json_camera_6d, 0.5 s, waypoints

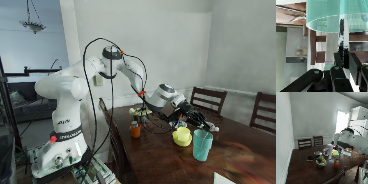R 345 180 554, 49 59 -64, 84 -12 53, 16. Camera 485, -3 -98 -21
{"arm": {"position": [0.345, 0.180, 0.554], "rotation": [-0.237, 0.799, 0.552, 0.836, -0.122, 0.535], "gripper": 0.016}}

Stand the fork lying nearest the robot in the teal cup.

{"arm": {"position": [0.343, 0.195, 0.557], "rotation": [-0.219, 0.800, 0.558, 0.841, -0.135, 0.523], "gripper": 0.029}}
